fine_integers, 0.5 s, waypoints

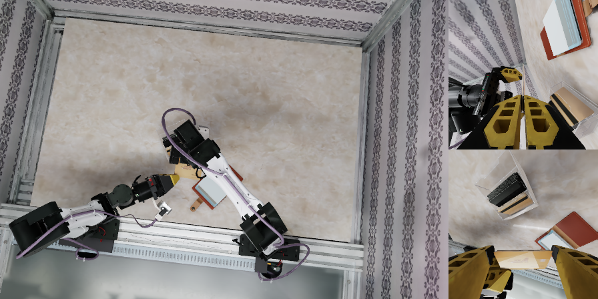R 247 -18 137, 3 28 -96, 0 -96 -28, 84. L 184 22 131, 50 -85 -17, 16 28 -95, 1. Camera 55 -150 1451, 18 2 -98, 11 -99 0
24734,-1831,13698,-28562,61,-413,8410,18436,2179,13074,-2528,20596,-16066,147

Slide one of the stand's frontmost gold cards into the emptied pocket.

26155,-1912,14091,-28570,231,-819,7980,18295,2217,12961,-2424,20715,-16127,0
